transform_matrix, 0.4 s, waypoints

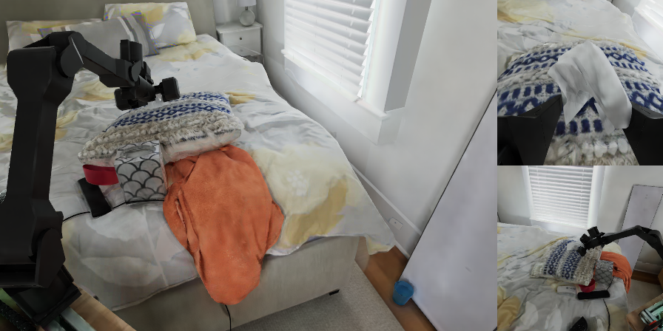R 543 333 173, 67 42 -61, 60 -79 12, 60. Camera -28 -414 537, 66 47 -59, 54 -84 -6
matrix: 0.428 0.604 0.672 0.543 0.449 -0.787 0.422 0.333 0.784 0.121 -0.609 0.173; gripper: 0.060

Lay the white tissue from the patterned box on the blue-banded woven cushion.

matrix: 0.426 0.602 0.675 0.562 0.451 -0.788 0.418 0.345 0.784 0.126 -0.608 0.138; gripper: 0.058
